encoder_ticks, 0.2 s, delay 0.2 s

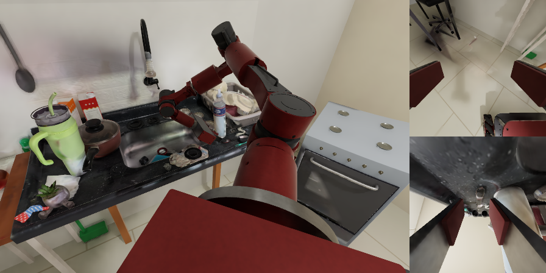R joints 9 31 -41 -84 83 105 -19, 255 -766 51, -57 -51 -65, 67 -74 -1, 33. L joints -66 -89 107 -128 18 56 -16, 470 417 -130, 76 -1 -65, 0 -100 2, 92. Torso joints 569. Base. Head -69 37. Camera 52 -54 606, 28 -75 -60, -93 -36 1
2155,2403,1579,1088,2993,3243,1837,33,1297,1031,3260,595,2253,2689,1862,92,569,0,0,2048,1266,2472

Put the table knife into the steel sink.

2151,2393,1573,1083,2979,3227,1837,32,1297,1031,3260,595,2253,2689,1862,92,569,0,0,2048,1266,2472
